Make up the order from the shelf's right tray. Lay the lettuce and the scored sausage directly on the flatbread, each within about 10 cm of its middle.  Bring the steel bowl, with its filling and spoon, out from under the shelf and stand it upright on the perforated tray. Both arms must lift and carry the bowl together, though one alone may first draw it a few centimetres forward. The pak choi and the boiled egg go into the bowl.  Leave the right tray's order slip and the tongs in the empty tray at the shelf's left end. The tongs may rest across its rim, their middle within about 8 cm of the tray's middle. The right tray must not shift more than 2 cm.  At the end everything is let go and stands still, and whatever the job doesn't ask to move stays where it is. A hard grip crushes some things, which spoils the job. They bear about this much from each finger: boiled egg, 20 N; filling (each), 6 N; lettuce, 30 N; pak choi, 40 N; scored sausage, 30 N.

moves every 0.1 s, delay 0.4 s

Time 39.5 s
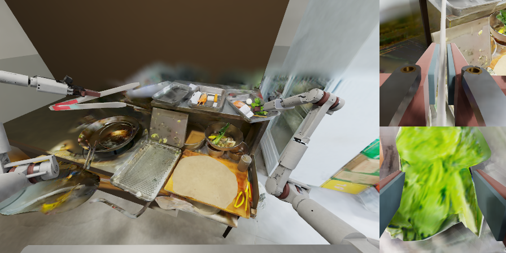C538 R601598411498564577600500502057e583621310 L386567403563550559568501427007e353598310 E500538

R500477500
R500465501e509477517
R500457501e510470521
R502458501
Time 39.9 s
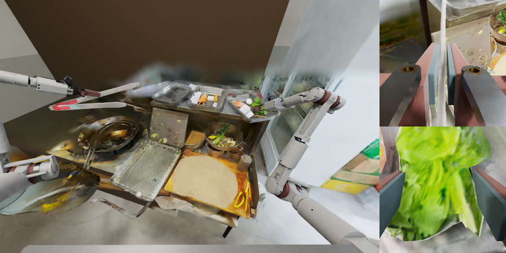C538 R601596411498565576600500502057e584619311 L386567403563550559568501427007e353598310 E500538

R501465500
R500481500
R500493501
hold
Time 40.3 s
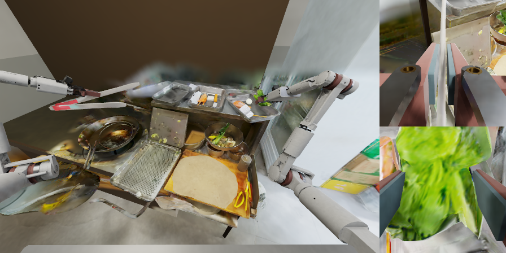C538 R601582411498565576600500502057e586610318 L386567403563550559568501427007e353598310 E500538

hold
hold
hold
R491502496e495504497
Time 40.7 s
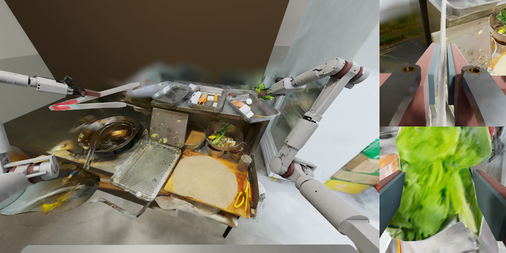C538 R601575411498564577600500502057e586604321 L386567403563550559568501427007e353598310 E500538

R466508485499500497500e481512492
R434514469499500495500e463521483
R410515453501499495500e450527474
R399514438503498496500e444528467
R401509429504497499500e444525462
R413504428505496502500e449519462
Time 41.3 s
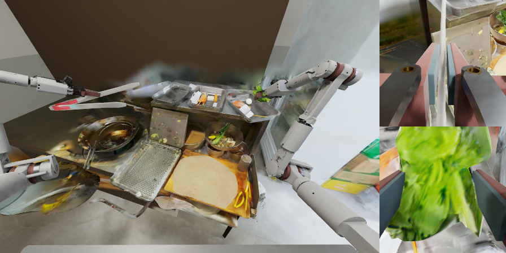C538 R592578407501565576600498501057e581607319 L386567403563550559568501427007e353598310 E500538

R434500438505497504500e460514467
R460499460503498503500e475508478
R484499484e490502491
R497499497
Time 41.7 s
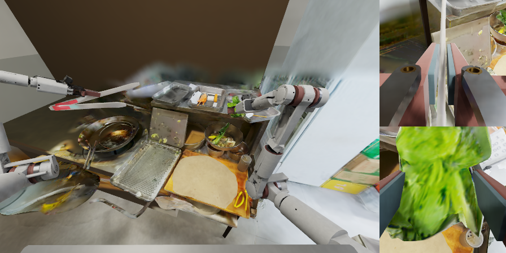C538 R553583381501562578600494503057e560618307 L386567403563550559568501427007e353598310 E500538

hold
hold
hold
R501504502e501504497
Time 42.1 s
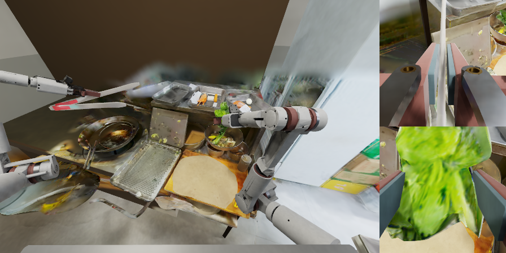C538 R538583367498559581600497505057e550621298 L386567403563550559568501427007e353598310 E500538

R503516508499504501500e504512489
R506533515498508501500e507523479
R508551519498510500500e511533468
R509567518497511500500e515539457
R508582514497511500500e517541447
R506593508497510499500e518540438
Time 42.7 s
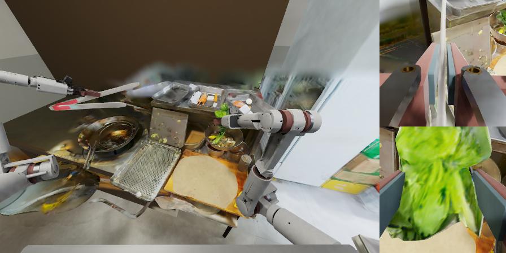C538 R539587370500559581600499501057e552625295 L386567403563550559568501427007e353598310 E500538

R502602498497508498500e519536432
R497606487497505498500e520531427
R492605475498502499500e520524426
R487600465e519516428
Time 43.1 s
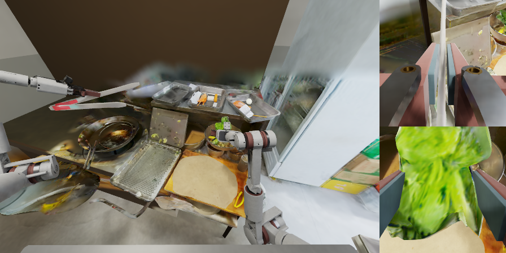C538 R543615378513560579599500484057e557640276 L386567403563550559568501427007e353598310 E500538

R485590459497498500500e516509435
R485575459496497501500e512503446
R488556465497498501500e509500459
R492533477e506499476
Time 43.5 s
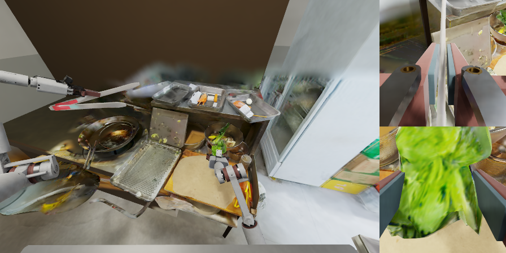C538 R540657372519561577597499477057e565652247 L386567403563550559568501427007e353598310 E500538

R497512490e503499491
R500502498
hold
hold
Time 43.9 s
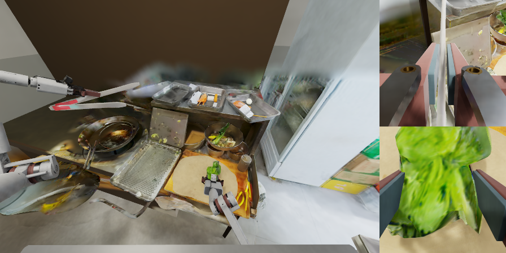C538 R534685357516564575598500480057e570654227 L386567403563550559568501427007e353598310 E500538

hold
R500504500500499501500
R500510501
R502512500
R501510500e510502506
R500505500499500500522e509502507
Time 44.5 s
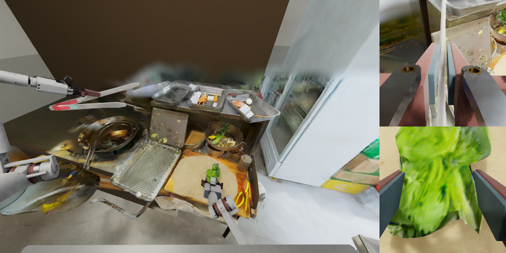C538 R534687356515565575598500480057e571654225 L386567403563550559568501427007e353598310 E500538

R501501501500500500522
R500499501500500500516
hold
hold
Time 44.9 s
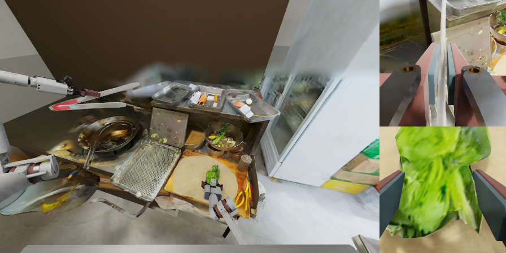C538 R534691356514565575598500481059e573655225 L386567403563550559568501427007e353598310 E500538

hold
hold
R500488500
R501477500
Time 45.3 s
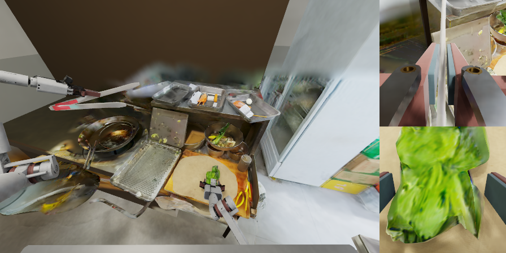C538 R534691356514565575598500481077e574655226 L386567403563550559568501427007e353598310 E500538

R502462502500499502500
R503453502500498503500
R508447506499495506500e510502521
R511447508498493509500e516503528
R517444511500493509500
R515445509499492509500
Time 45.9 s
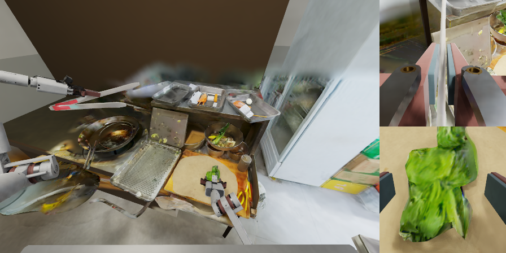C538 R535680356513566574598501482077e573655229 L386567403563550559568501427007e353598310 E500538

R516445510499492509500
R515444511499493510500
R515444510499493510500
R515443510499493510500
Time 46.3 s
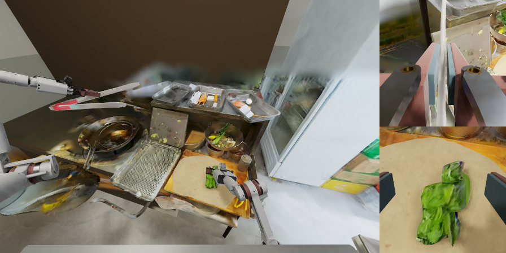C538 R539659358496569572599513493077e577655239 L386567403563550559568501427007e353598310 E500538

R515444510498493510496
R515443511499493510500e507475565
R515442511499492509500e511470565
R516443510499492509500
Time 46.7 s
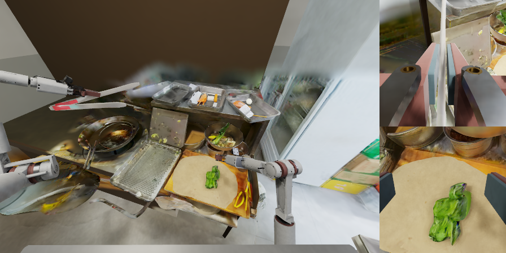C538 R545637361478569569596527504077e578652259 L386567403563550559568501427007e353598310 E500538

R515443510499493510500
R514444510499493510500
R514443510499492509500
R514443509498492509500
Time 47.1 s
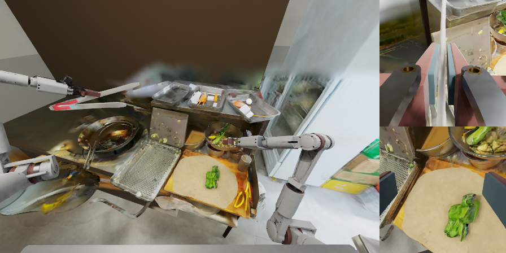C538 R550614364460567562590541514074e579641284 L386567403563550559568501427007e353598310 E500538

R514444509498492510495
R513446508499493510495e515455534
R511456506499494507500e515464525
R509465505499495505500
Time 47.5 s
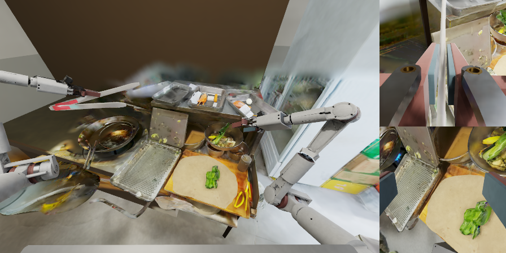C538 R556592368444562555582553523074e582624306 L386567403563550559568501427007e353598310 E500538

R505480503500497503500
R501493501
hold
hold
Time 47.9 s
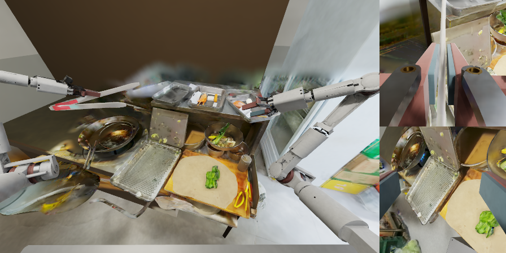C538 R561572370432556547572563529070e587608319 L386567403563550559568501427007e353598310 E500538

R504501506e508501500
R515503522501499498500e529502499
R529508538502498497500e553503497
R543516547e568503492
R552522548498501500500e571502486
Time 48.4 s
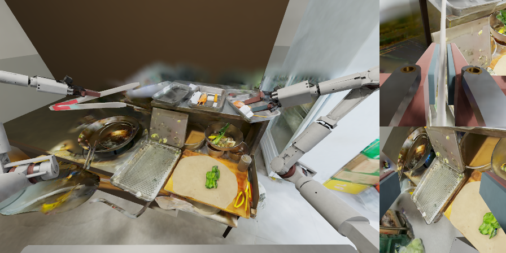C538 R562568371430555546570564530070e590604321 L386567403563550559568501427007e353598310 E500538

R552522540497503501500e562499485
R539516525498504501500e540499488
R517507509e516499494
R503502501
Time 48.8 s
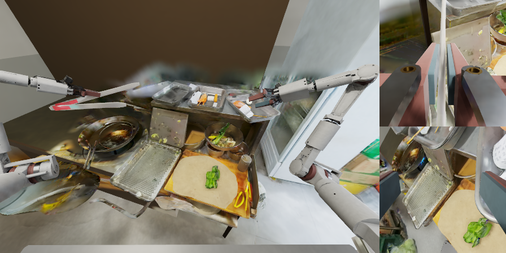C538 R574572388430555546571562534070e608606319 L386567403563550559568501427007e353598310 E500538

hold
hold
hold
R497507502499499500494
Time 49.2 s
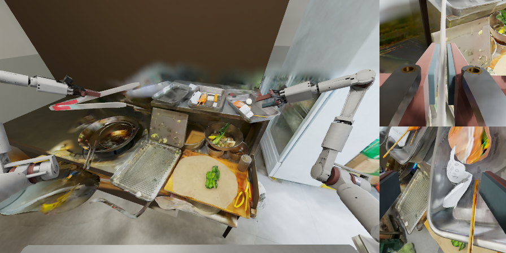C538 R587578396431555547571564530070e624606314 L386567403563550559568501427007e353598310 E500538

R495514504499499500494
R494518504500499500488
R493519504500498500488
R492518505499499500488
R490515506499499500488
R489512507500499500488
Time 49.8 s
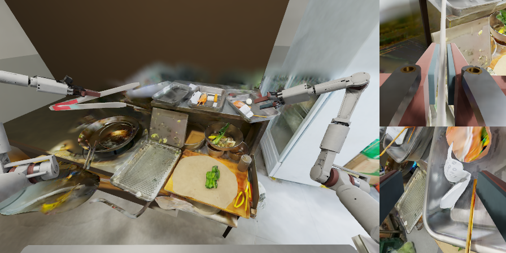C538 R586581397430555546571564530064e623607314 L386567403563550559568501427007e353598310 E500538

R489510507500500501488
R491507505500500500488
R493504503500500500490
R497500501500500500488
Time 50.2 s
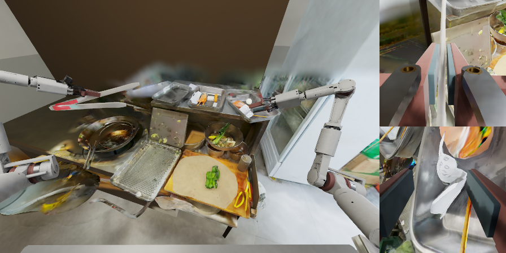C538 R582588400430555545570564531046e621611312 L386567403563550559568501427007e353598310 E500538

R500498499500500500488
R501496499500500500488
R501496499500500500488
R501498500500500500490
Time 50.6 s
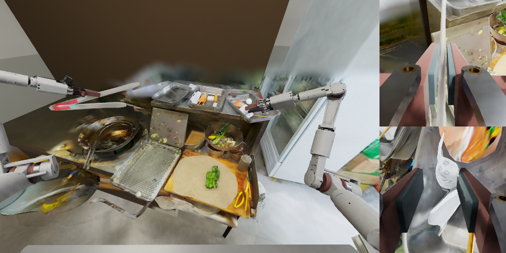C538 R579591402429555545570564531030e619612312 L386567403563550559568501427007e353598310 E500538

R501499500500500500492
R500499500500500500494
R500500500500500500495
R500496500500500500495
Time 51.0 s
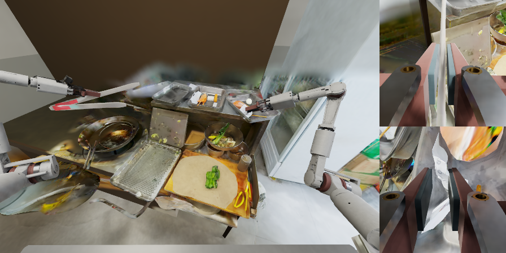C538 R579590401429555545570565531013e619612312 L386567403563550559568501427007e353598310 E500538

R500492500
R500483501
R500476501
R500463500500500500504
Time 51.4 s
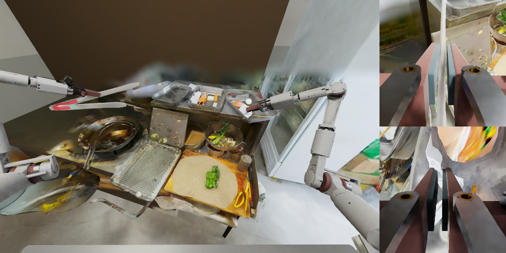C538 R579590401429555545570564531004e619612312 L386567403563550559568501427007e353598310 E500538

R500455500
R500457501
R500464501
R500480500
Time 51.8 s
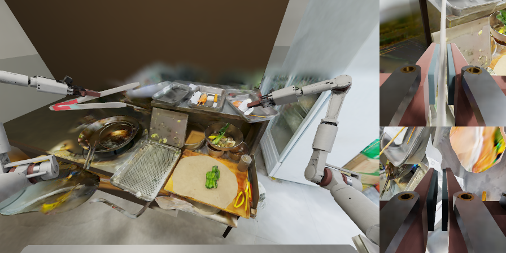C538 R579582401429555544570565531004e619606316 L386567403563550559568501427007e353598310 E500538

R500493500
hold
hold
hold
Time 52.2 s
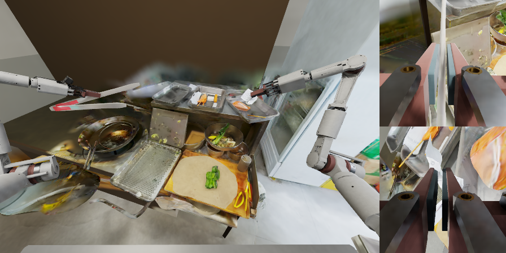C538 R579567402429555545570565531004e619596321 L386567403563550559568501427007e353599309 E500538

R494502504500501499500e496501501
R477506514500504498500e483504503
R455510525501508496500e466507505
R434511530503511495500e451510505
R418506530505512495500e440511503
R409498525509512495500e433510500
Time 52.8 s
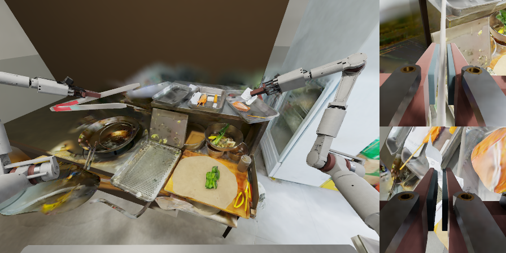C539 R577571404430556545571564531004e618599323 L386571400562550560570501428007e355602306 E500538

R405485516513511497500e430510494
R405474504515509499500e431509489
R412465493516507502500e437506486
R425461486516505503500e447505485
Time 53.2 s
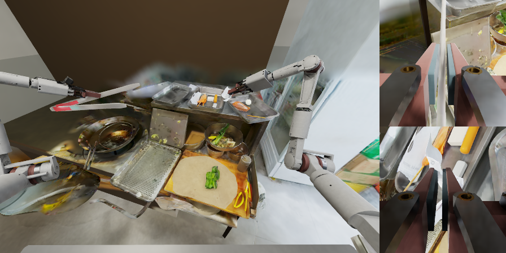C539 R550574417444557560579557520004e598603324 L386571400562550560570501428007e355602306 E500538

R443466484513503503500e459503486
R465477487508502502500e475501491
R486491493e490500496
R497498498
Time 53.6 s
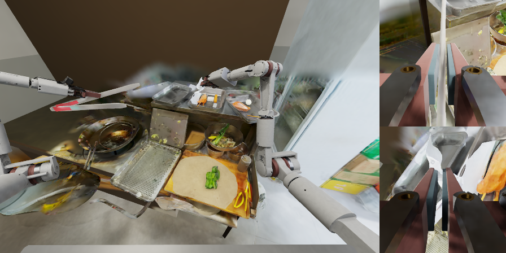C539 R514562419454541579582553521004e573606320 L386571400562550560570501428007e355602306 E500538

hold
hold
hold
R494503507e498499500
